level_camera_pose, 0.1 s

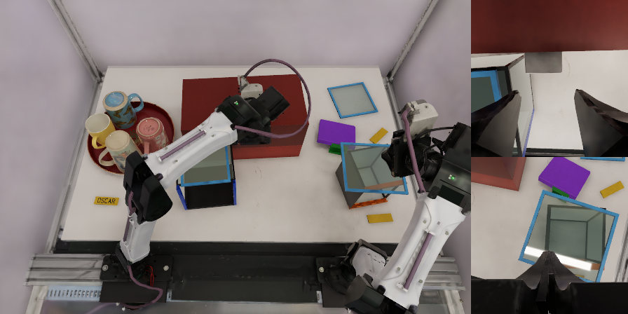R 349 676 384, -21 58 79, 97 0 26, 0. L 25 779 496, -2 82 57, 100 0 4, 60. Camera 981, -1 87 49, 100 1 0
R587669346479558579597500526000 L506695374498582557600500504060

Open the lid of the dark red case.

L506694374498582557600500504060
